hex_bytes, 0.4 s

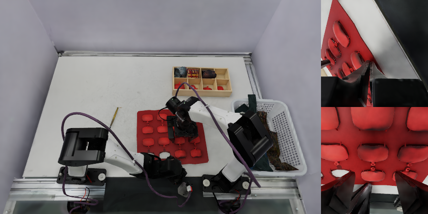R 106 895 358, -2 100 7, 100 2 9, 65. L 94 927 258, 67 71 22, -50 65 -57, 0. Camera 944, 1 86 51, 100 -1 0

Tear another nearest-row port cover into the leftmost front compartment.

7657EC84D8057E37E5338800800800800800800FFF
